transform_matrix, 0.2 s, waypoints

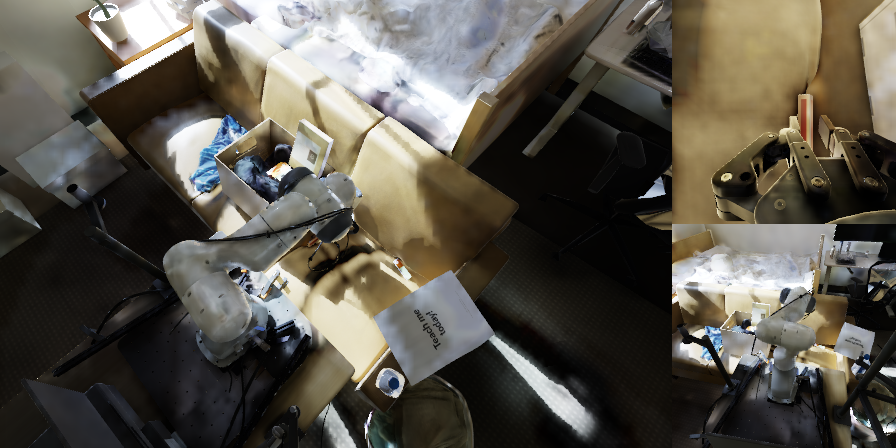R 438 140 -304, -47 22 -85, 10 97 20, 29. Camera 47 -350 1056, 33 31 -89, 68 -73 0
matrix: -0.878 0.095 -0.468 0.438 -0.013 0.975 0.223 0.140 0.478 0.202 -0.855 -0.304; gripper: 0.029

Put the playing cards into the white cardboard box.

matrix: -0.876 0.092 -0.474 0.440 -0.015 0.976 0.218 0.141 0.483 0.198 -0.853 -0.318; gripper: 0.028
